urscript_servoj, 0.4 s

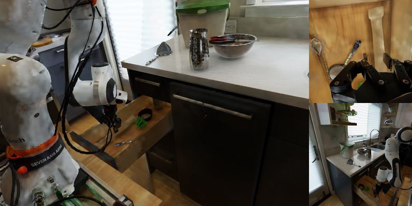R joints 13 37 3 -151 -29 192 49, 339 178 -235, 0 14 -99, 11 98 14, 45. Camera -87 -564 360, 61 61 -51, 65 -75 -13
servoj([0.2250, 0.6439, 0.0507, -2.6289, -0.4993, 3.3562, 0.8569])
rq_move(126)

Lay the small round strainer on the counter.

servoj([0.2256, 0.5256, 0.0292, -2.6904, -0.3393, 3.2604, 1.0229])
rq_move(145)
